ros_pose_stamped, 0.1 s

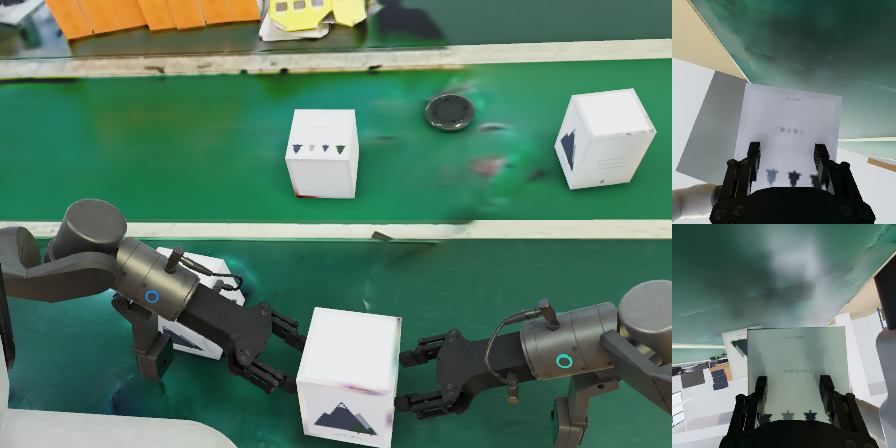R 251 -202 107, -5 86 -50, -98 7 21, 49. L 260 -76 113, -22 -81 -54, 96 -7 -29, 50. Camera 7 -198 703, 60 13 -79, 10 -99 -8
right_pose: {position: {x: 0.2506, y: -0.2022, z: 0.1068}, orientation: {x: -0.552, y: 0.669, z: 0.400, w: 0.296}}
right_gripper: {position: 0.0493}
left_pose: {position: {x: 0.2603, y: -0.0759, z: 0.1129}, orientation: {x: 0.596, y: 0.645, z: -0.426, w: 0.220}}
left_gripper: {position: 0.0502}

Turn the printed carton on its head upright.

right_pose: {position: {x: 0.2468, y: -0.1935, z: 0.1086}, orientation: {x: -0.576, y: 0.653, z: 0.391, w: 0.299}}
right_gripper: {position: 0.0489}
left_pose: {position: {x: 0.2600, y: -0.0791, z: 0.1113}, orientation: {x: 0.606, y: 0.641, z: -0.409, w: 0.232}}
left_gripper: {position: 0.0494}
